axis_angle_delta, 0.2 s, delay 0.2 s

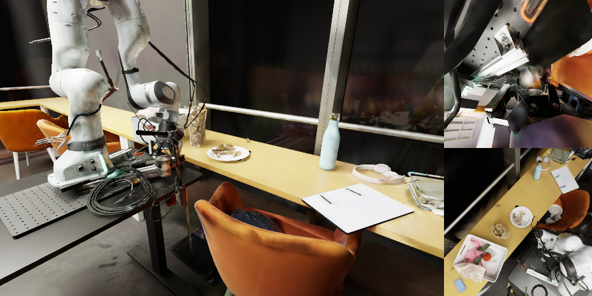R 187 -208 86, -45 -33 -83, 63 -77 -4, 57. Camera -306 -961 466, 70 62 -34, 66 -75 -1

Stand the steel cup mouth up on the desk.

position: 1.3 -1.4 -2.8; rotation: -0.85 -0.49 0.18 2.2; gripper: 1.6
